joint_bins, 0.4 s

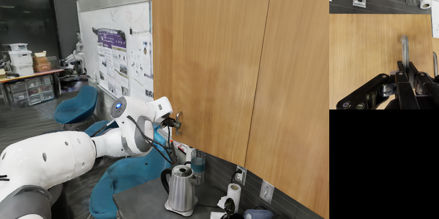R joints -12 -29 23 -131 -14 165 26, 588 134 609, 88 -3 -47, 2 100 -1, 11. Camera -122 -372 1007, 73 59 -36, 63 -78 0

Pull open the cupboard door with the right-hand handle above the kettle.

135 122 122 122 131 128 124 0
